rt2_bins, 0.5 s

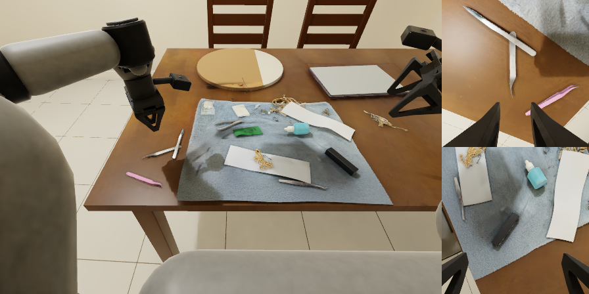R 457 -308 205, 23 47 -85, 90 -44 0, 89. L 484 231 114, 1 -4 -100, -88 -47 1, 29. Base. Camera 62 58 469, 69 0 -72, 1 -100 0

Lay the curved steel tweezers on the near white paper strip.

0 126 130 127 128 129 130 3 131 127 106 134 129 127 183 128 128 128
